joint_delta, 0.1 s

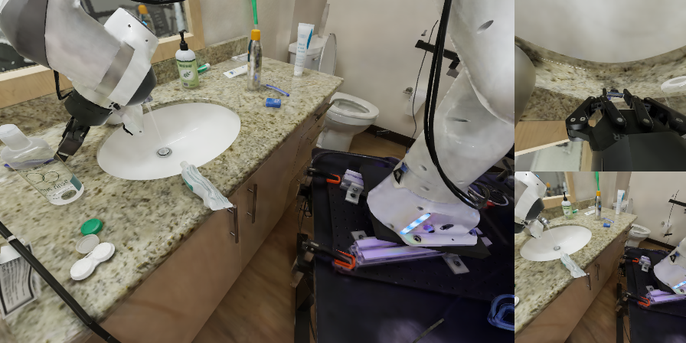R joints -25 51 35 -95 49 176 -92, 798 49 25, 60 39 -70, -54 84 1, 40. Camera 301 339 355, 9 -70 -71, -98 -17 5

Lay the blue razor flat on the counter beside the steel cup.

R499514507504501522493516
